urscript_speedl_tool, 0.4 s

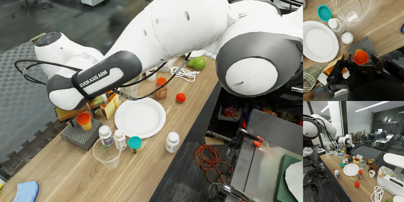R -252 623 449, 1 100 -1, -87 1 -49, 72. Camera 723, 0 75 66, 100 0 0

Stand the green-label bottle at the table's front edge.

speedl(in_tool([0.000, 0.000, 0.000, 0.00, 0.00, 0.00]), a=5)
rq_move(34)
